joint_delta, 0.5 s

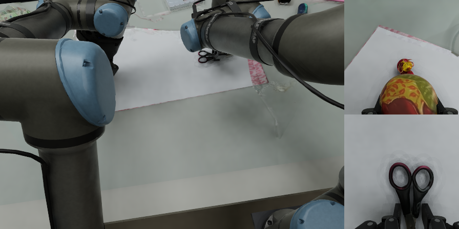R joints -71 -118 -101 -52 89 -67, 612 -247 26, 0 0 -100, 100 -7 0, 30. L joints -101 -128 -83 -83 113 222, 571 172 36, -29 49 -82, 86 51 0, 59. Camera -25 4 856, 46 -7 -89, -15 -99 0

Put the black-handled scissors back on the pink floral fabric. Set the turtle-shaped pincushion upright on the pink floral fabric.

R500493495512500500475 L500494495509501499467
